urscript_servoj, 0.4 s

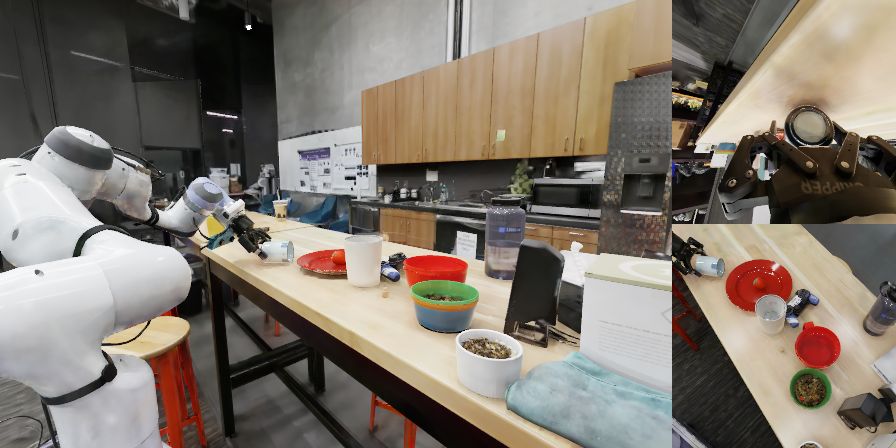R joints -92 -57 108 -93 8 113 92, 604 243 26, 24 -66 -71, 93 36 -1, 88. Camera -183 -482 289, 85 51 -16, 51 -86 -4
servoj([-1.5980, -0.9891, 1.8858, -1.6199, 0.1459, 1.9672, 1.6081])
rq_move(1)

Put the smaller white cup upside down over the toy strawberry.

servoj([-1.6080, -1.0243, 1.8684, -1.6068, 0.1782, 1.9731, 1.5914])
rq_move(0)
